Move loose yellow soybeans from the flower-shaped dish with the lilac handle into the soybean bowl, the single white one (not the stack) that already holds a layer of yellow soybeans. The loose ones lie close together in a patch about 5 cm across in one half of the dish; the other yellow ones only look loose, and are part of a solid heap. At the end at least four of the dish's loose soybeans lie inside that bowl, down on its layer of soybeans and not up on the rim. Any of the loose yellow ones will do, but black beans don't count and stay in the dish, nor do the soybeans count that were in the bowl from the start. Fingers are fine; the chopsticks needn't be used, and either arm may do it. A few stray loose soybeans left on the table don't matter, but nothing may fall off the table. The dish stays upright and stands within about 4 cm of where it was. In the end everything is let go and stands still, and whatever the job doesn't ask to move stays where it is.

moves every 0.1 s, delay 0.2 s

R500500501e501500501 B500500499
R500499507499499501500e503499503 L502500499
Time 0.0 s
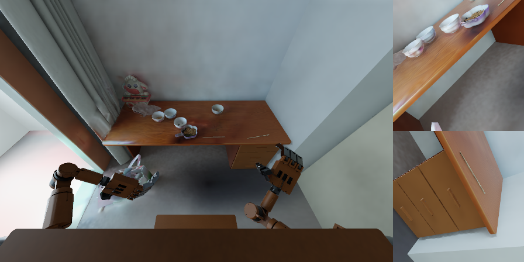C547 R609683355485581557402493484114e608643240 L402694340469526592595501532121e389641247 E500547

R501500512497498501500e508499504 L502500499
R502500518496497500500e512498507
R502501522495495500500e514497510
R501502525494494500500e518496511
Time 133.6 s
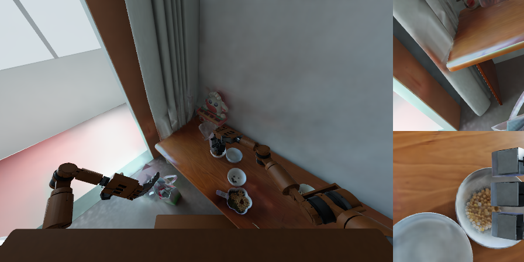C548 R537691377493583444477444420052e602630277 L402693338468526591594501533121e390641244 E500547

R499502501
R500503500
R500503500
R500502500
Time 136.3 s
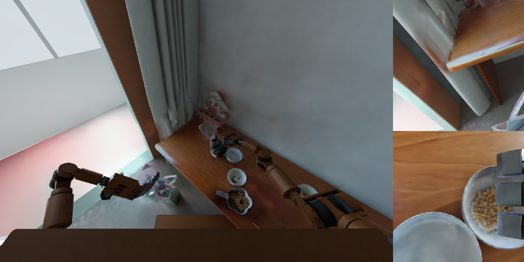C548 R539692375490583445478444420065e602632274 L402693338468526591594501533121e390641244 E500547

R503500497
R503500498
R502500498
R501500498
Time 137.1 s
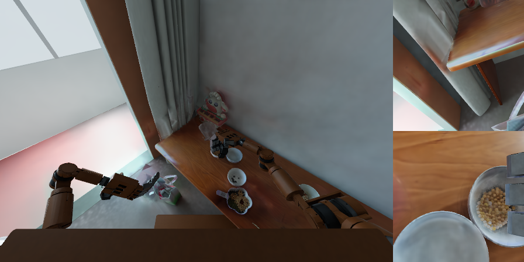C548 R540692373491583445477444420074e605633272 L402693338468526591594501533121e390641244 E500547

R502500497
R502500498
R503500498
R502500498
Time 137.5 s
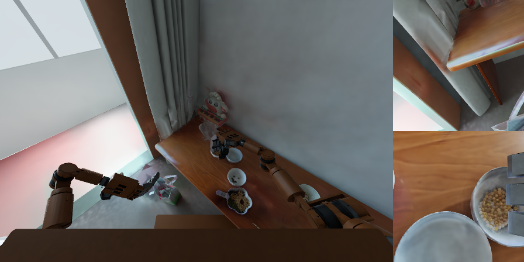C548 R541691372491583445477444420074e606633271 L402693338468526591594501533121e390641244 E500547

R501501499500500500507
R500500499500500500507
hold
hold
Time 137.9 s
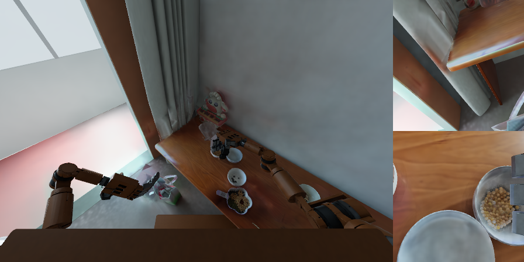C548 R542691372491583445477444420080e606634270 L402693338468526591594501533121e390641244 E500547

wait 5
R500493500
R500486500
R503484497
R504484493
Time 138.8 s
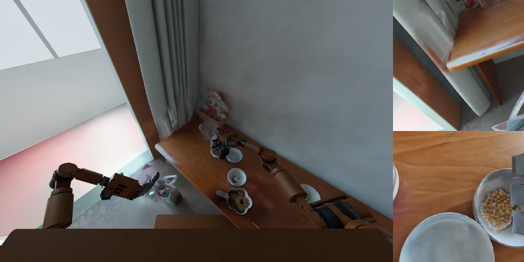C548 R541690371490583444478444420080e608634270 L402693338468526591594501533121e390641244 E500547

R505489489500499500500
R505496487499497500500
R504498486499497500500
R503498486500498500500
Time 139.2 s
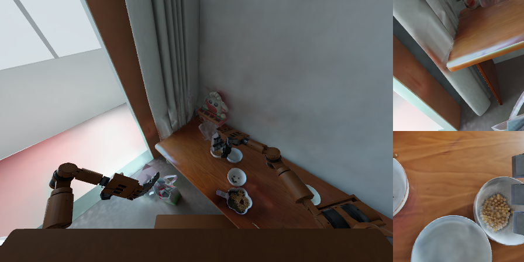C548 R543684367491582444479443420080e613634267 L402693338468526591594501533121e390641244 E500547

R503498486500497500500
R504498486499497500500
R503498492
R502499492500499500500
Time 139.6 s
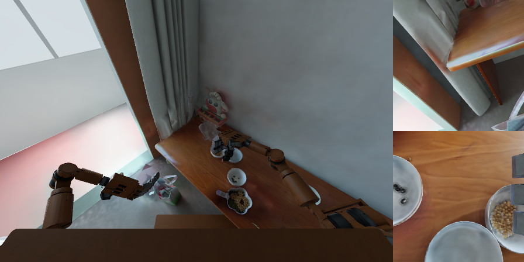C548 R544682362493582443482443420080e616635264 L402693338468526591594501533121e390641244 E500547

R502498488500498501500
R503498486499497501500
R504498487
R504498487500498500500
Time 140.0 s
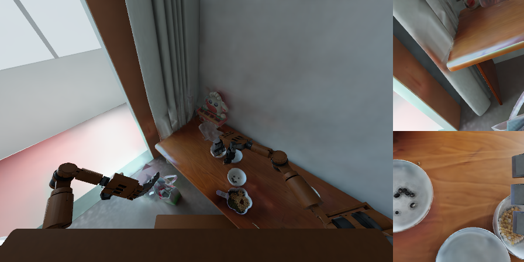C548 R545682357495582442485442420080e619636262 L402693338468526591594501533121e390641244 E500547

R503498486500497500500
R503498487
R503498488499498500500
R504499487499497501500
